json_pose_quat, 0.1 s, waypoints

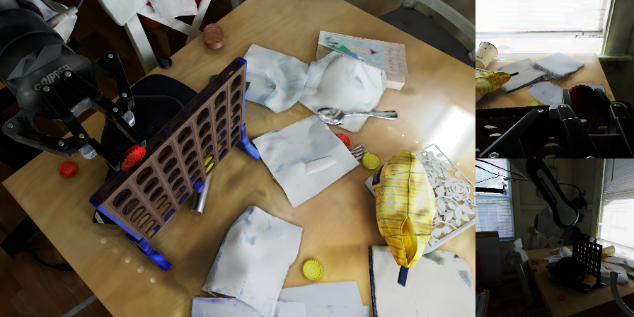R 650 117 266, 95 -4 -31, -4 -100 0, 30. Camera 838 71 548, -28 36 -89, 78 62 1
{"arm": {"position": [0.650, 0.117, 0.266], "rotation": [0.012, 0.811, -0.018, 0.585], "gripper": 0.030}}

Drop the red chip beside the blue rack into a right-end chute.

{"arm": {"position": [0.648, 0.118, 0.264], "rotation": [0.011, 0.810, -0.017, 0.585], "gripper": 0.000}}
